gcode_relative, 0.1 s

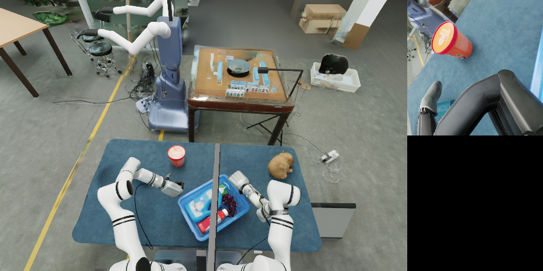R 451 -190 140, 6 0 -100, 82 57 5, 77, tips 0 76 140, -11 141 157, -15 76 85, -31 80 76, -49 80 72. L 453 151 186, 73 -4 -69, -55 -64 -54, 91, tips 7 67 140, 20 150 142, 24 82 98, 35 81 74, 51 81 66. Camera -63 19 1266, 62 -1 -79, 1 -100 3

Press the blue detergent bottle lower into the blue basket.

T1 G91 G1 X-1.4 Y-10.0 Z1.7 A0.1 B0.1 C0.2 S90.5
T1 M100 (thumb) -0.1 -1.8 1.0
T1 M100 (index) 0.2 2.2 -0.1
T2 G91 G1 X0.0 Y0.0 Z0.0 A0.0 B0.0 C0.0 S96.0
